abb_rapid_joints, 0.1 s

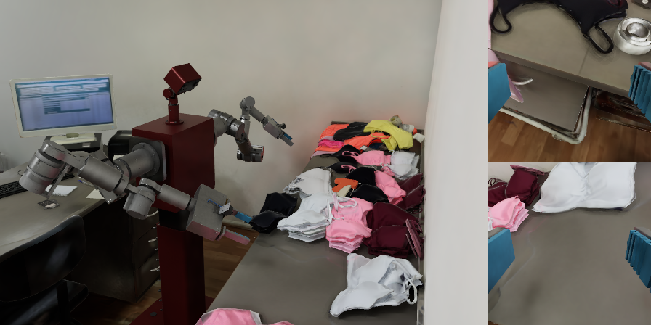R joints 38 29 112 117 -36 -12 -23, 425 -283 219, 73 49 -48, 36 -87 -34, 74. L joints -73 -43 -20 -105 -61 118 28, 104 800 134, 69 35 -63, 46 -89 0, 74. Torso joints 83. Base. Camera 977 -1317 848, -45 83 -34, 88 47 0
T_ROB_R: MoveAbsJ [38.4,29.0,112.2,117.3,-36.1,-12.2,-23.1], vmax, fine, tool0;
T_ROB_R: g_MoveTo 74.0;
T_ROB_L: MoveAbsJ [-73.5,-42.7,-20.4,-104.6,-60.7,118.3,28.2], vmax, fine, tool0;
T_ROB_L: g_MoveTo 74.0;
Set_torso [83.0];
Set_base [0.0,0.0,0.0];

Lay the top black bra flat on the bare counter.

Set_base [6.8,-7.4,-0.4];
